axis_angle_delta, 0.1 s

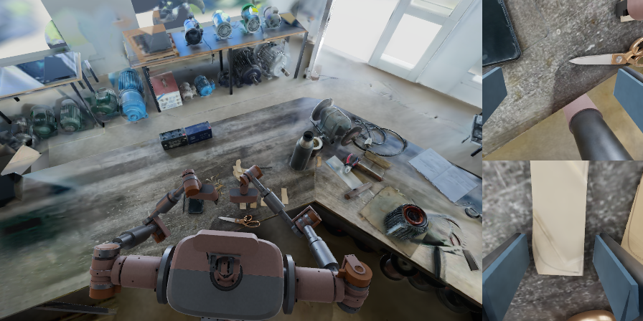R 453 -30 15, 0 0 -100, 8 -100 0, 44. L 391 143 171, 4 -18 -98, -12 -98 18, 78. Camera -128 -39 1388, 53 3 -84, 7 -100 1

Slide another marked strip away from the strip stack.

right position: 0.1 0.1 1.9; rotation: 0.98 0.15 0.10 0.2; gripper: 0.0
left position: 0.0 0.0 0.0; gripper: 7.8
